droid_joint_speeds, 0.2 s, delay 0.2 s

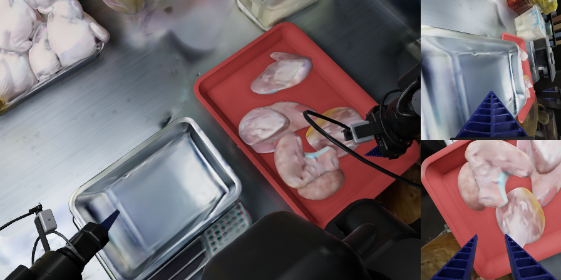R joints -125 -152 116 -125 -101 90 -154, 142 -454 160, 8 21 -97, 91 -42 -2, 45. L joints -14 48 8 -125 89 74 56, 363 118 199, 37 -76 -53, -17 -62 77, 0. Camera 141 23 1026, 26 -20 -94, -61 -79 0

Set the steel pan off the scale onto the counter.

[0.00, 0.00, 0.00, 0.00, 0.00, 0.00, 0.00, 0.57, 0.46, 0.17, 0.54, -0.05, 0.32, 0.11, 0.00, 1.00]
